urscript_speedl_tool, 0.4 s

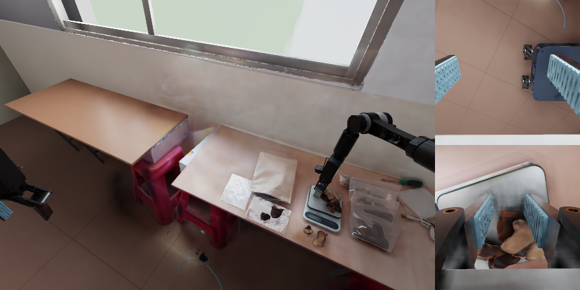R 426 717 518, 0 100 0, 69 0 73, 34. L -443 450 254, -1 100 -3, 100 1 1, 84. Base. Camera 764, 0 66 75, 100 0 0

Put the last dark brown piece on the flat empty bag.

speedl(in_tool([-0.006, 0.001, -0.001, 0.00, 0.00, 0.00]), a=5) # right
rq_move(153) # right
speedl(in_tool([0.000, 0.000, 0.000, 0.00, 0.00, 0.00]), a=5) # left
rq_move(0) # left
set_base([0.000, 0.000, 0.000])
